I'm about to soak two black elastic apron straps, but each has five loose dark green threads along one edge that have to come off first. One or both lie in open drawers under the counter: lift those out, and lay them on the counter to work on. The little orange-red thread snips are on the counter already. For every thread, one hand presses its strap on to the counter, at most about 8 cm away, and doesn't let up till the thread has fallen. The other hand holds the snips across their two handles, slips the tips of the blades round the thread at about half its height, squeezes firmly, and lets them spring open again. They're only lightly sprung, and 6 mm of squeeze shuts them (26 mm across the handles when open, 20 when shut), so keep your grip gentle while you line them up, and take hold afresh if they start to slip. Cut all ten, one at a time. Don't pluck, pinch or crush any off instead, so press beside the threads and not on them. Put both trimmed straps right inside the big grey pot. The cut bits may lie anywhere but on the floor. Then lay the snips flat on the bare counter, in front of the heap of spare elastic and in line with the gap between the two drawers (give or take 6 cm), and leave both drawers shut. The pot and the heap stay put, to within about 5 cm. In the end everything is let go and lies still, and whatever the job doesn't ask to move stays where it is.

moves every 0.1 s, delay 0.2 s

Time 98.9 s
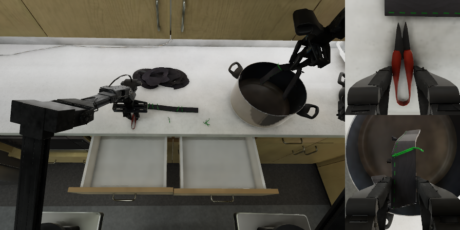C562 R609614360484598511517492598027 L459690344500600499600500500024

R505489505504500500490
R502488505504499500490
R501489505504499500490
R500489505504499500490
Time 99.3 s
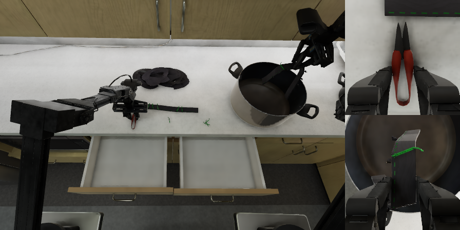C562 R611614360484598511518492598027 L459690344500600499600500500024

R500489505504499500490
R500491504504500500490
R500493502
R501495500
